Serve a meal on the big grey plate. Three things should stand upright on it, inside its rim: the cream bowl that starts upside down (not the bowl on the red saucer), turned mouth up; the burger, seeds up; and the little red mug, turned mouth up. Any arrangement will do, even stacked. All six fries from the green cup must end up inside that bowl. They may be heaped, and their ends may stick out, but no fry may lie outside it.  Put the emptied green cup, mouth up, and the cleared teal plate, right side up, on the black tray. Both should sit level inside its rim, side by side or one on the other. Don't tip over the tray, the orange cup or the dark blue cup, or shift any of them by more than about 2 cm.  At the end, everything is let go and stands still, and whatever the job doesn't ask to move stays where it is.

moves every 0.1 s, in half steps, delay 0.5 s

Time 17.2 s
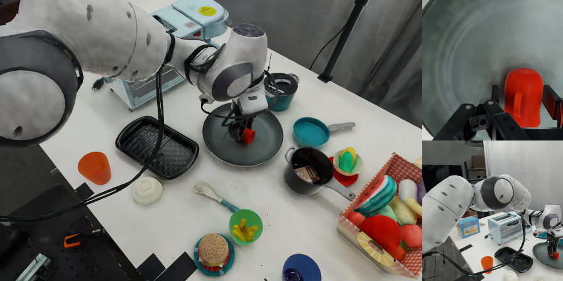C554 R527666380503600496555501583054e443549312

R521518510533504544500
R523520510533504544500
R525522509533504544500
R527520509523504531500
R529520507513506517500
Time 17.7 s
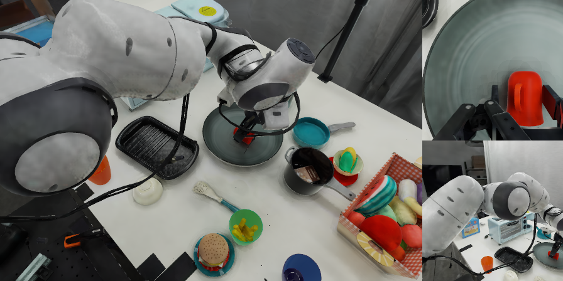C554 R525663379473595516554502584054e454553303

R527518507505506505500
R519512507
R515506505
R516506501
R515506497498506502460
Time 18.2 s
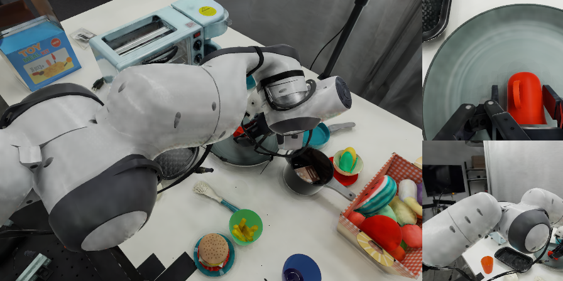C554 R525665379448579532554501584054e464568296

R513506496498506502460
R509504496498504502460
R507502495498504500460
R503502496498502500460
R500502498498500500460
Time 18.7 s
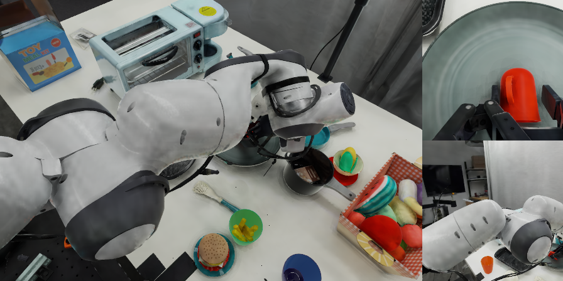C554 R526665381448579534554499584052e466574296

hold
hold
R498502498
R498502498
R498502498
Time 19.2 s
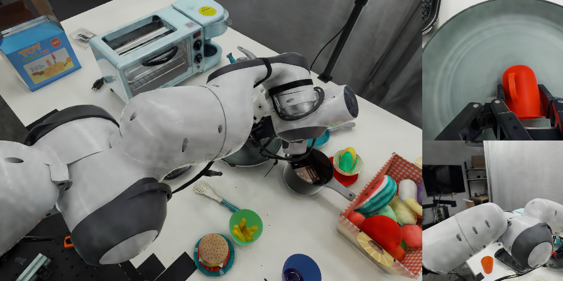C554 R527666381448578535556500583043e466576295

hold
hold
hold
hold
hold
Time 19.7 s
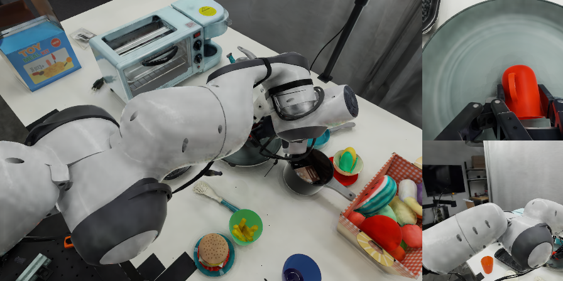C554 R527666381448578534556500583043e466576295

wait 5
R498482498497500495490
R500460498494500491490
R502444498484500477490
R506428499478502466490
R504424499471502456490
R501424494468502452490
R501430486468502450490
R500436480468502450490
R504442476470504452490
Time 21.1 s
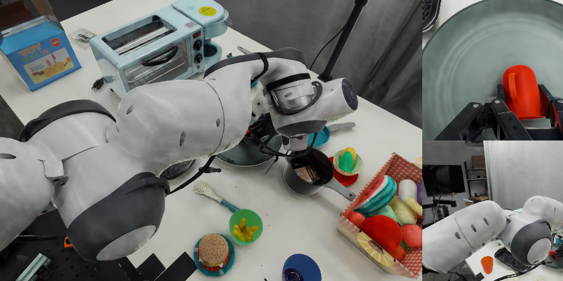C554 R529663381454584530555501584043e464570297

R507446475470504452490
R514450476472504452490
R518454481472504450490
R525460484474502451490
R531466487474502451490
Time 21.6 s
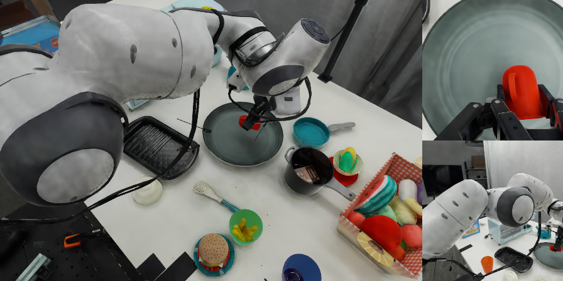C554 R530654383479597512554501584043e454554303

R534476490474502451490
R538482493474502451490
R537496497474500451490
R536506500474500451490
R534518502474498451490
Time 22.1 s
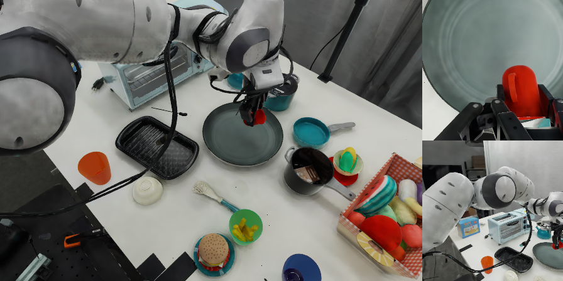C554 R534649381509599491555503584043e443547310

R532522504475498449490
R531528508475498449490
R529532509476496451490
R528532515482496462490
R525528517491496472490
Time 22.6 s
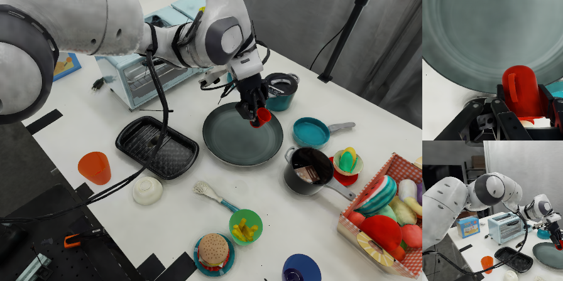C554 R538649379540587469556503583043e433551319

R526512515497496483490
R524502512500498490490
R522496514503498494490
R518496513
R514500513
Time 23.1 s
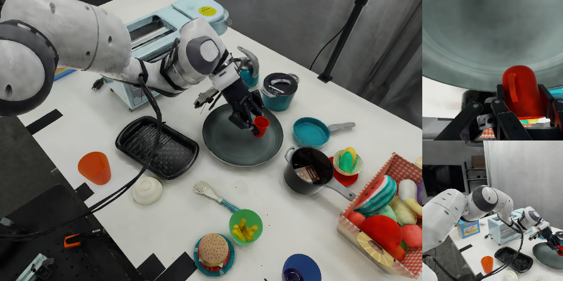C554 R540657378558569458556503583043e426561326

R514504511
R514508511
R514504511
R514502511
R512502510
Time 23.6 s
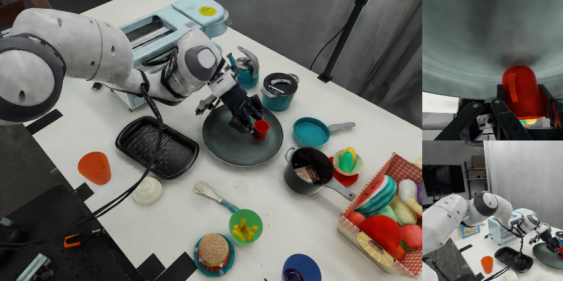C554 R541661378562565456556502583043e426567327

R512502510
R512502510
R510502510
R510502510
R507502507504498501519
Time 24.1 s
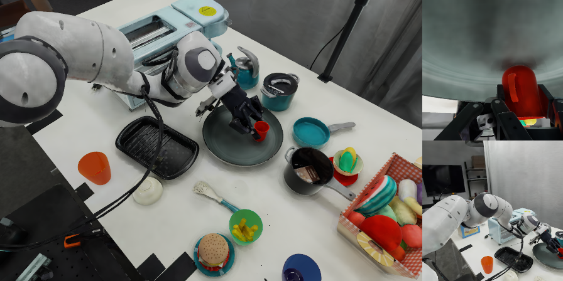C554 R541662379563565456556502583043e426569327

R503502507504500501519
R499502504502500502519
R498500502500500502512
R498496502
R500494500
R498494498
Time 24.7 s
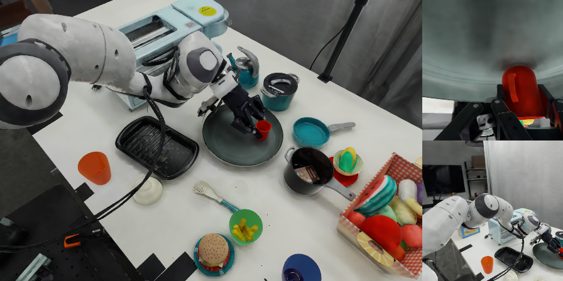C554 R543662380563565458555500583050e427570327

R498496498
R496498497
R496498497
R496498497
R496498497
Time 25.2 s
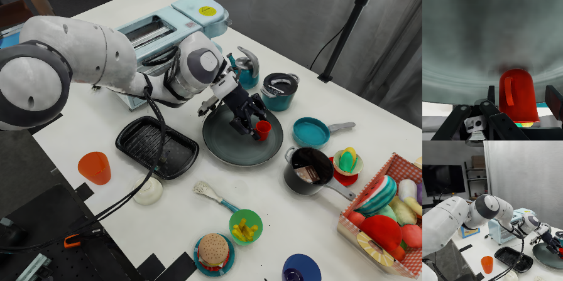C554 R543663380563565458556499583061e427570327

R496498497
R496498497
R496498497
R496498497
R496498497
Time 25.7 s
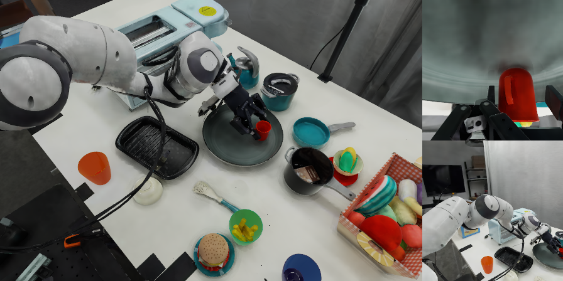C554 R543663380563565458555500583061e427570327

R498498498
R498498500
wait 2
R491480504
R484462511
R461436511502506500527
R442416508504512501527
R425420487506522503523
R413434464508532503514
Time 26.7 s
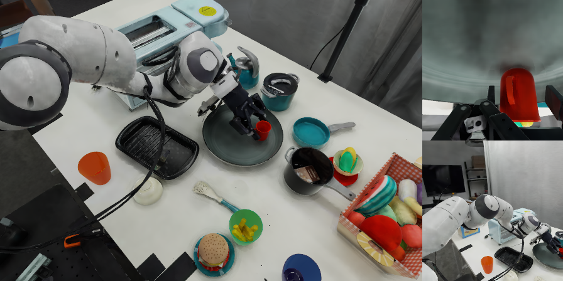C554 R543663380563565458555501583061e427570327

R419454453508536503500
R417472442510538502500
R415484440510540502500
R421490441510538500500
R417492442510540500500
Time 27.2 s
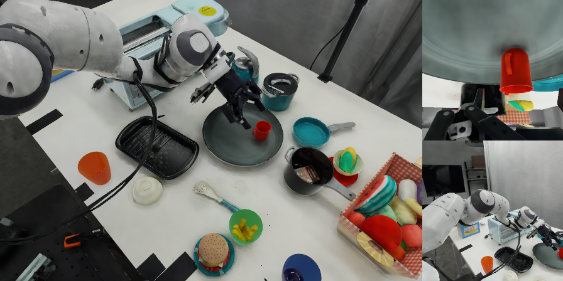C554 R536651382561565454560500580086e422564328

R413494442510540500500
R417494444510538500500
R415494442510540500500
R411496441510542500500
R417496442508540499500
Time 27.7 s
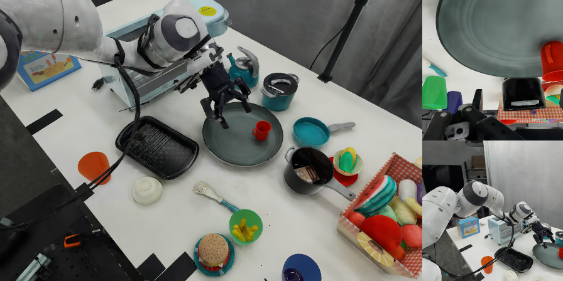C554 R520646374547568444577499563088e416555327

R415496442509540497500
R411496441509540497500
R417496444509538497500
R413494444511540498500
R411494441511542498500
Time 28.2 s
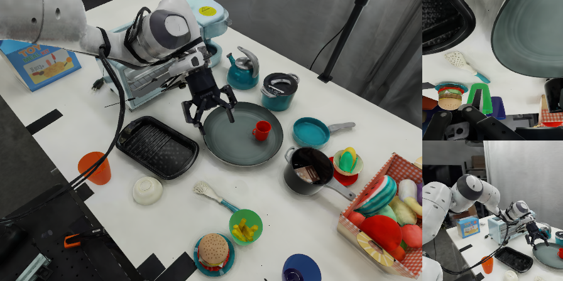C554 R505646365531571437590499544088e411548325

R415494444511540498500
R413494444509542497500
R411496441509542497500
R415496444509540497500
R415500444509542497500
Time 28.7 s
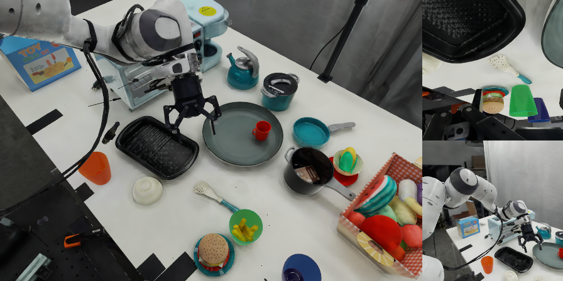C554 R490646357516573434597499523088e407542323

R414502446509542497500
R420504449509540497500
R440502459507530497500
R453508465507524495500e476470477
R465514471507520495500e472480485
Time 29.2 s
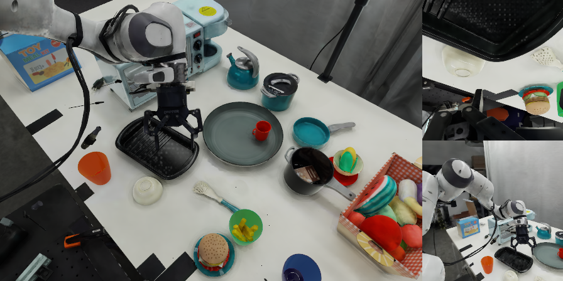C554 R476647349500575434600500500088e404534318

R472518475505518493500
R479522480505514493500
R489522484506512491500
R493520484506512491500e478496496
R494518487506512491500e476498498
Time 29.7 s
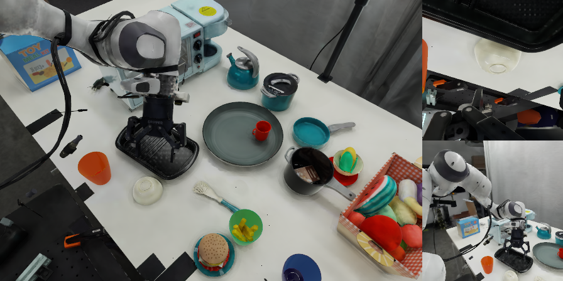C554 R464648342487576437598502483088e402529315

R496516487504510491500
R500520490504508491500
R504520491504506491500
R509518494502504490500e482508507
R513514494502504490500e482508507
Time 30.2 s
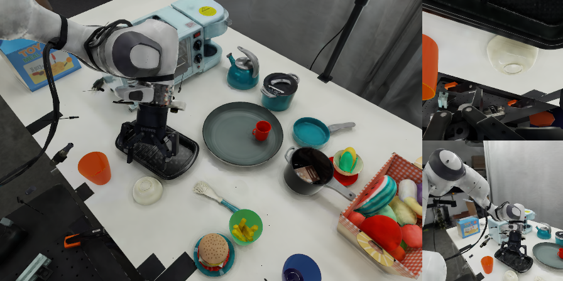C554 R459650339482577439597504476088e399528314

R515512497502502490500
R517512497502500490500
R517512497501500492500
R513510496501500494500
R509508497
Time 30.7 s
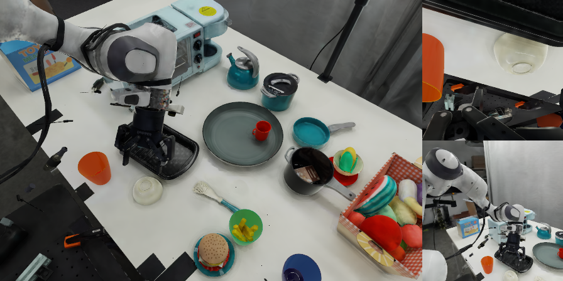C554 R457651338480578440596504474088e396528314

R504504499
hold
hold
hold
hold
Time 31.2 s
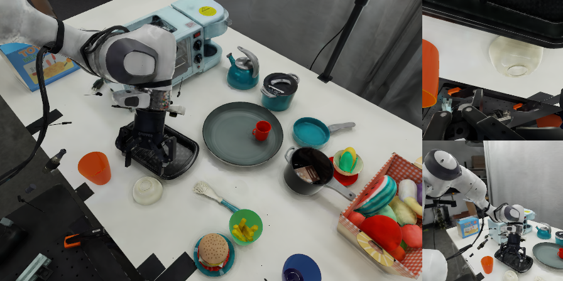C554 R458652337483578440596501473088e395529315

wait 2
R515484486507508495500
R530470471514514490500
R545460453521520487500
R547456441526524488500e506432434
R537460444528522493500e506432432
R535468441530522493500
R535480441530520493500
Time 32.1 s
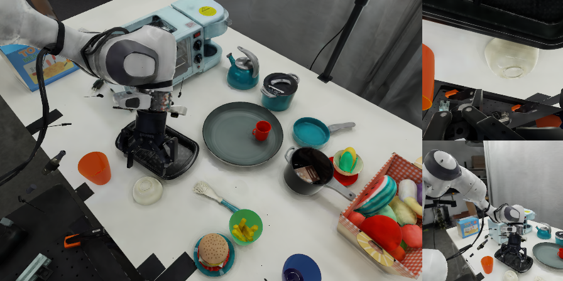C554 R461652336485579441596499473088e394528314

R532486445529516495500
R537490444529516495500e517454442
R540492444532516493500e516458444
R542494449530516493500
R544496445530516491500
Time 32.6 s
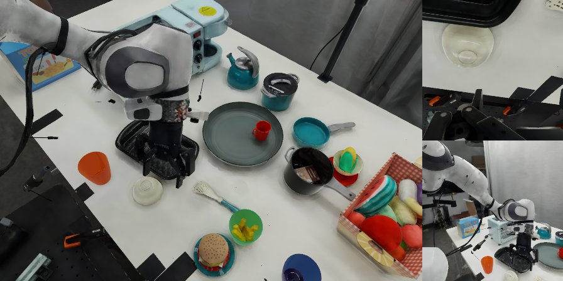C554 R473646326487588454591492459088e394521307

R546498447530516491500
R545496451530514493500
R547496452532514493500
R548496458532514493500
R545498463530512493500e542472447
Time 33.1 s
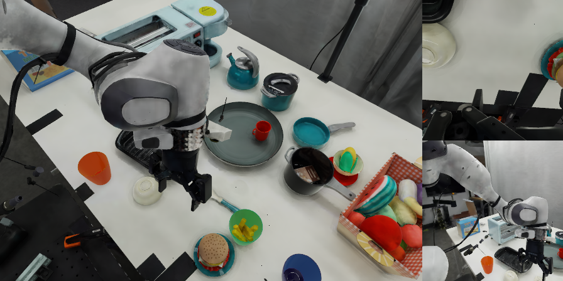C554 R485644312490595471583491445088e397515299

R538498472525508496500e539478454
R532504481521504498500
R527510487517502497500
R524512492515502497500
R521514498514500499500
